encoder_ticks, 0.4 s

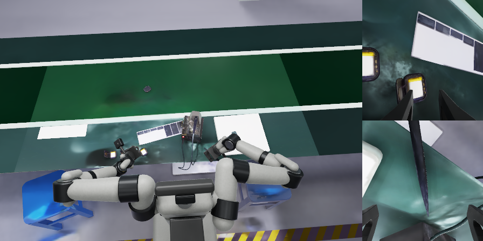R joints -16 82 -37 -141 -107 -55 -18, 316 -187 50, 24 18 -95, -59 81 0, 89. L joints -69 80 -111 -120 120 -22 8, 338 252 96, 70 -17 -70, 32 -79 52, 25. Camera -155 15 1268, 49 -2 -87, -6 -100 -1
1862,2977,1627,440,831,1421,1839,89,1261,2957,788,687,3416,1798,2134,25

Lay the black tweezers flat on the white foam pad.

1854,2998,1595,437,707,1415,1951,89,1261,2957,788,687,3416,1798,2134,25
